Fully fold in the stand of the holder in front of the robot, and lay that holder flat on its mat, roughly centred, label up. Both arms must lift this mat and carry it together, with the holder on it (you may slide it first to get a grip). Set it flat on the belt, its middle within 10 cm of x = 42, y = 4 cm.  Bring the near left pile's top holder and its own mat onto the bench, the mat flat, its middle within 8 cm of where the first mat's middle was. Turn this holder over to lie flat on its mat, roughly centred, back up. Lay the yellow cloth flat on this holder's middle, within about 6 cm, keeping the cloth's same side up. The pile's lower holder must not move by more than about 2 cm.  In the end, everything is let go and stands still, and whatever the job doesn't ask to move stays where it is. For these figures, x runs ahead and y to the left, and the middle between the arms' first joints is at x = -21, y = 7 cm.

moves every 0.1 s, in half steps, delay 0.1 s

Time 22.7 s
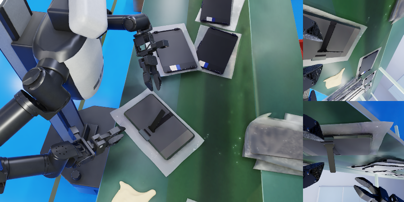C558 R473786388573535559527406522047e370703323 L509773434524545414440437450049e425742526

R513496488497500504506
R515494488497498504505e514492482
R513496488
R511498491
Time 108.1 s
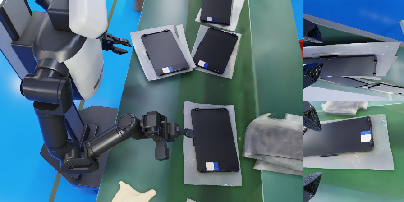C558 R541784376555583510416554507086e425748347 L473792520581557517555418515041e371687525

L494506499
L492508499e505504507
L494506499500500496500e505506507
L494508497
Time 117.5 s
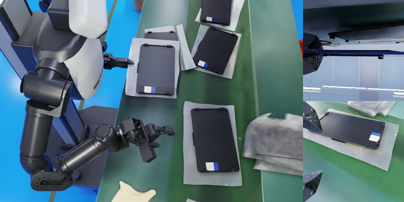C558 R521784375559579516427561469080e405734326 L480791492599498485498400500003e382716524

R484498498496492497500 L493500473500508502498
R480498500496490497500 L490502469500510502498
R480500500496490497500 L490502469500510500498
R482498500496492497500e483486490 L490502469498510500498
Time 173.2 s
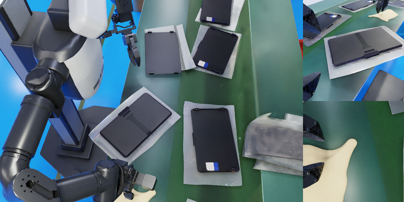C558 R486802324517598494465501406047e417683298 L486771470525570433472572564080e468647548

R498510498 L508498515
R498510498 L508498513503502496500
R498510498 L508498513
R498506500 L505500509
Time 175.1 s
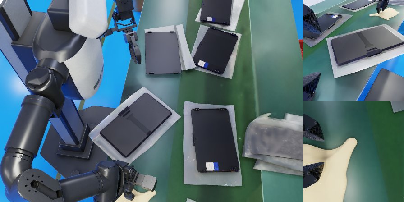C558 R486804324517598494465500406047e419683298 L488770472526570434475571566080e467644547

R500508498
R500508498
R502510498
R502510500498500502500
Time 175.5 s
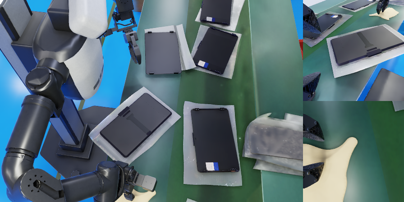C558 R486806324517598494465500406047e420684298 L488770472526570434475571566080e467644547

R500508500
R500508500
R498510498
R500510498
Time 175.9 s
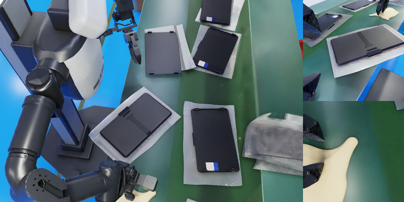C558 R486808324516598493465499406047e422684298 L488770472526570434475571566080e467644547

R500508498
R500500500
R500500500
R500498500
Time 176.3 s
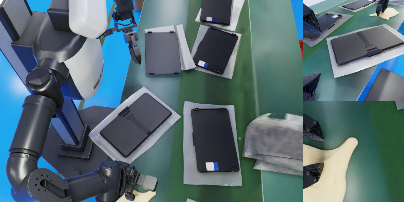C558 R486808324516599493465499406047e422684298 L488770472526570434475571566080e467644547

R500496500
R500494500
hold
R500502500
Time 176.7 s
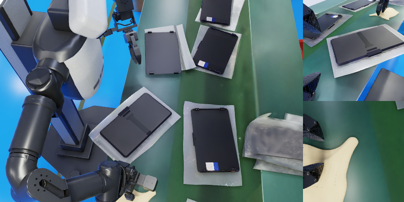C558 R486808324516599493465499406047e422684298 L488770472526570434475571566080e467644547

R500506500
R500510500
R498508500
R500500500
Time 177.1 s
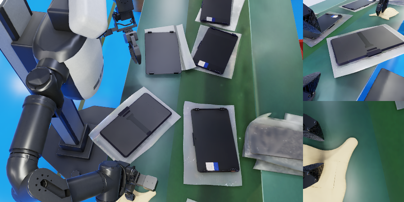C558 R486808324516598493465499406048e423684298 L488770472526570434475571566080e467644547

R500500500
R500498500
R498496500
R498496498
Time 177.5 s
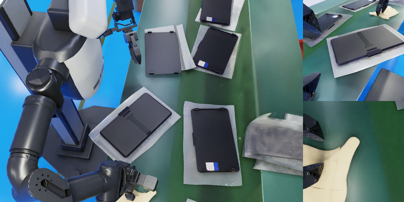C558 R486808324516598493465499406048e423684298 L488770472526570434475571566080e467644547

hold
R502502500
R502506500
R500508500
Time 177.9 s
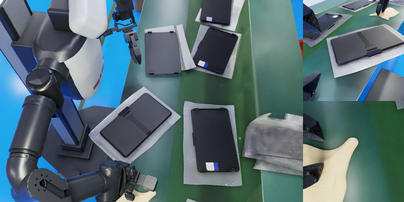C558 R486808324516598493465499406048e423684298 L488770472526570434475571566080e467644547

R500500500
R500500500
R500498500
R500496498
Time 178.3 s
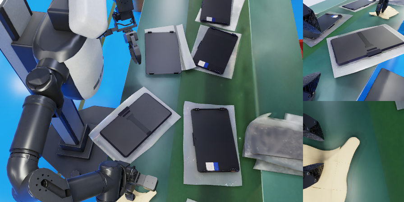C558 R486808324516598493465499406048e423684298 L488770472526570434475571566080e467644547

R498496498
hold
R500498500500500500460
R500498500500500500460
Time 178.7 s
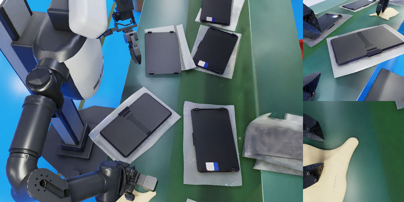C558 R486808324516598492465498406030e422684298 L488770472526570434475571566080e467644547

R500500504502500500462
R500500504500500500480
R500500502500500500495
hold
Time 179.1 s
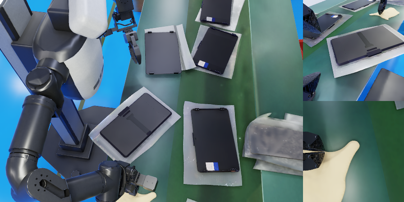C558 R486808324516598493465499406000e422684298 L488770472526570434475571566080e467644547

hold
hold
hold
R500504500
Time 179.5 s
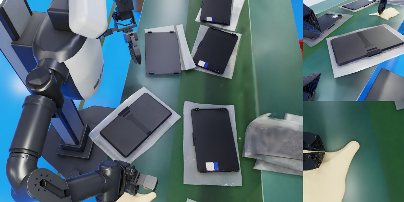C558 R486808324516598493465499406000e423684298 L488770472526570434475571566080e467644547

R500506500
R502508498
R500500500
R500500500
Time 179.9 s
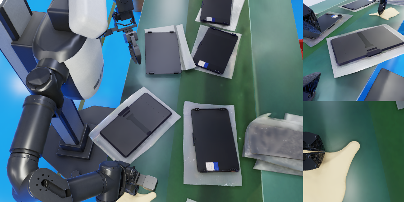C558 R486809324516599493465499406000e423684299 L488770472526570434475571566080e467644547

hold
hold
hold
hold
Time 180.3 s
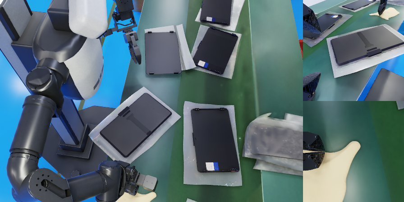C558 R486809325516599493465499406000e423684299 L488770472526570434475571566080e467644547

hold
hold
hold
hold
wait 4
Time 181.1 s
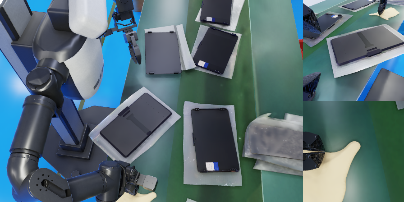C558 R486809324516598493465499406000e423684299 L488770472526570434475571566080e467644547

hold
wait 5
R500490500498502502516
R498480500496504502516
R498484504489512505529
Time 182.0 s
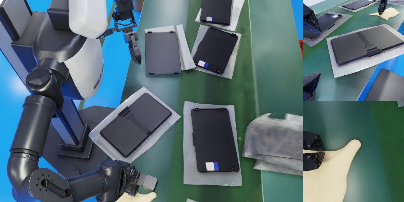C558 R486807323514598489462495408015e426685299 L488770472526570434475571566080e467644547

R496496502479520511521
R493504509477520513526
R487508510479520513518
R489506507485514508511
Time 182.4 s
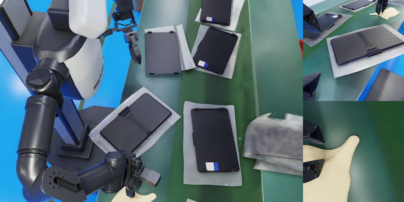C558 R485807323504596473450479416041e431685300 L488770472526570434475571566080e467644547

R493504509495504505500
R497502504
hold
hold
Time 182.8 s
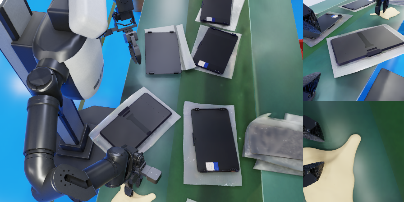C558 R484807324502596471449476418044e435686300 L488770472526570434475571566080e467644547

hold
hold
hold
hold
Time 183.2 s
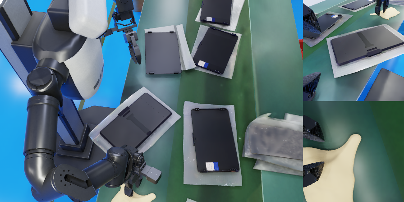C558 R484807324502596471449476417044e435686300 L488770472526570434475571566080e467644547

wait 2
R500502498
R498506496
R495508495
R494506497
R494506497
R498508498
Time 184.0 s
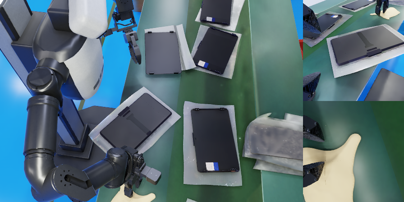C558 R484808324502596471449476417044e435687300 L488770472526570434475571566080e467644547

R498510498
R498510500
R498510500
R498510500
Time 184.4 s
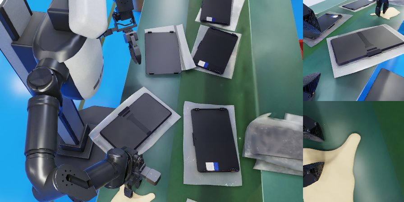C558 R484810323502596471449476417044e436687301 L488770472526570434475571566080e467644547

R498510498
R498510498
R500500500
hold
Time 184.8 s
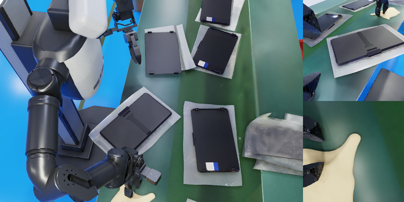C558 R484810324502596471449476418044e436687301 L488770472526570434475571566080e467644547

R498500500
R498498500
hold
hold
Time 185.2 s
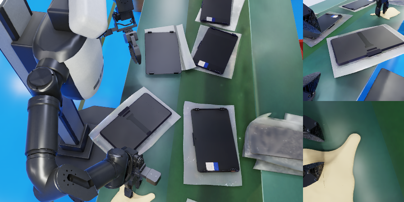C558 R484810323502596471449476418044e436687301 L488770472526570434475571566080e467644547

hold
hold
hold
hold
hold
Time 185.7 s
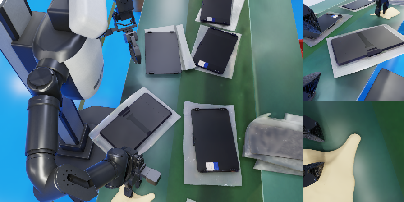C558 R484810324502596471449476417044e436687301 L488770472526570434475571566080e467644547

hold
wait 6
R500500500500500500460
R500502498500500500460
R500502500500500500466
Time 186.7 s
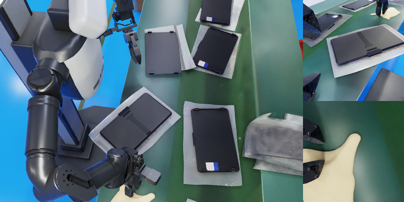C558 R484810324502596471449476418015e436687301 L488770472526570434475571566080e467644547

R500502500500500500486
R502502500500500500492
R502502500500500500492
R500502500500500500492
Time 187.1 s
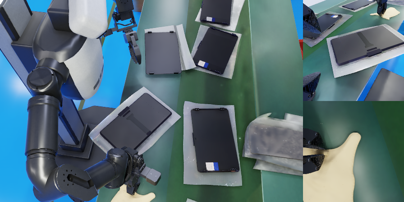C558 R484810323502596471449476418009e436687301 L488770472526570434475571566080e467644547

hold
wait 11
R503470512
R507438525
R514420535
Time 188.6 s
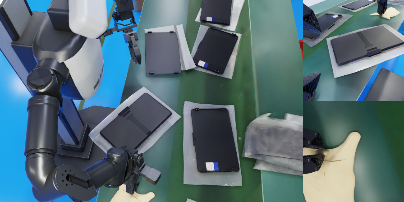C558 R483803326501596470449475418009e435686300 L488770472526570434475571566080e467644547

R516420536
R512448535502498498492
R510474531
R503488528502498500492
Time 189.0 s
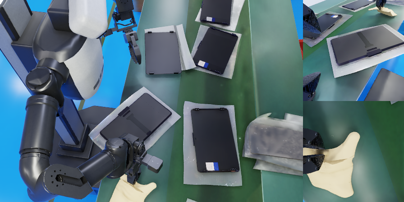C558 R485795333502596472450476417009e433684300 L488770472526570434475571566080e467644547

R502488530504496500492
R501488528
R501488528502498500492
R503490522
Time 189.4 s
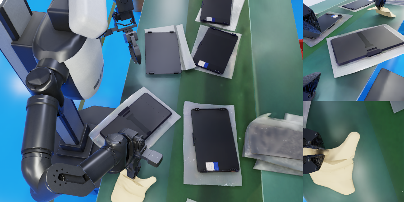C558 R485793338502596474451478416009e435684300 L488770472526570434475571566080e467644547

R501494522502496502492
R499496526
R500498530504496500492
R498498531
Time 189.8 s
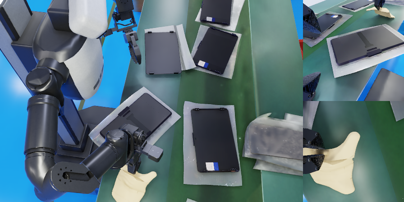C558 R485792343502597475453479414009e438684301 L488770472526570434475571566080e467644547

R500498530504496500492e525490507
R498498532e529488507
R499496528502496502492
R497498529
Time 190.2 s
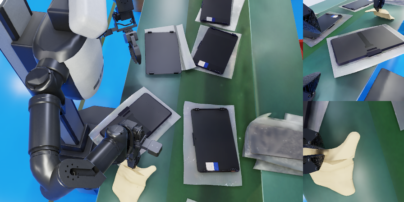C558 R484793349502598478455481413009e442683302 L488770472526570434475571566080e467644547

R501498528504496500492
R500498530
R500498532504496500492
R498498532
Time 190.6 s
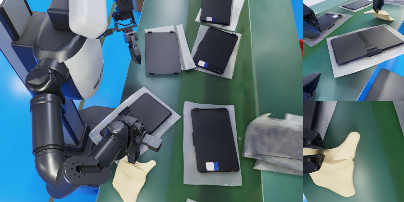C558 R485792355503598480457483411009e446684303 L488770472526570434475571566080e467644547

R498498531504496502492
R498498531
R500498530504496500492e527494511
R498498531e528494513
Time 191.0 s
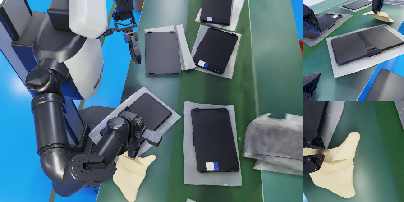C558 R484793362503599483459486410009e451684306 L488770472526570434475571566080e467644547

R499496528502496502492
R500498530
R500498530504496500492
R498498531
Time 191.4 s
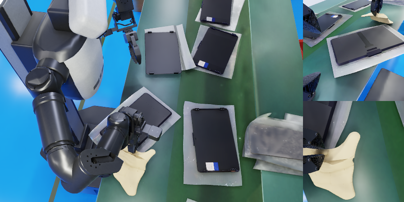C558 R484792367502599485461487409009e455684308 L488770472526570434475571566080e467644547

R500498530504496500492
R498498531
R498498531504496502492
R498498532
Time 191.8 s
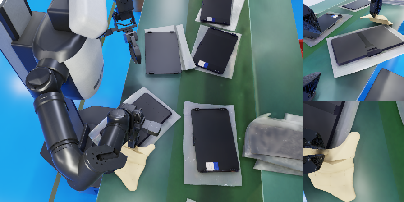C558 R483792373502599487463489408009e459685310 L488770472526570434475571566080e467644547

R502498530504496500492e526496517
R499498528
R499498528502496500492
R498498531
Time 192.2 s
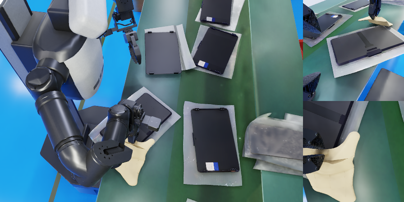C558 R483792380503599490465492407009e463685313 L488770472526570434475571566080e467644547

R498498531504496502492
R498498531
R500498530504496500492
R499498528
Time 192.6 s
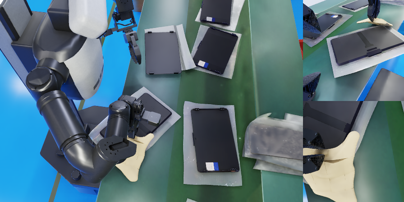C558 R483792386502600493467494406009e467686316 L488770472526570434475571566080e467644547

R499498528502498502492
R498498532504496502492
R502500530
R501500528502498500492
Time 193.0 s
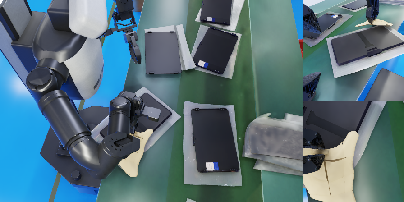C558 R483792391502600495469496405009e470688319 L488770472526570434475571566080e467644547

R501500528502496500492
R501502528
R502502530502498500492
R502502530504498502492
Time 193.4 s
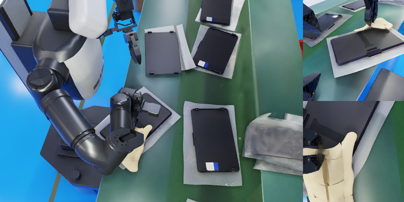C558 R482793397502600496471497404009e473690323 L488770472526570434475571566080e467644547

R503502528
R502500520
R502502520502498500492
R505506524
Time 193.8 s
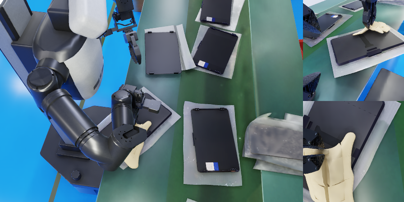C558 R483794402501600498471499404009e476692326 L488770472526570434475571566080e467644547

R505506528
R506506530
R505506528500498500492
R504504520
